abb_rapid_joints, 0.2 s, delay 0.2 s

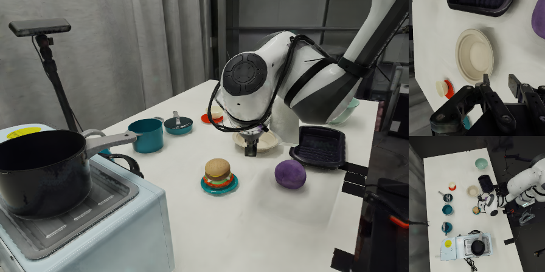R joints 4 12 0 -138 -73 134 44, 512 -93 101, 21 -68 -70, -27 65 -71, 36. Camera 275 499 441, 49 -74 -46, -84 -54 -4
MoveAbsJ [3.7,11.7,0.2,-137.5,-73.1,133.8,43.9], vmax, fine, tool0;
g_MoveTo 36.4;

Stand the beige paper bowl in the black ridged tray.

MoveAbsJ [5.2,19.7,-0.1,-132.6,-76.8,128.6,55.3], vmax, fine, tool0;
g_MoveTo 36.3;
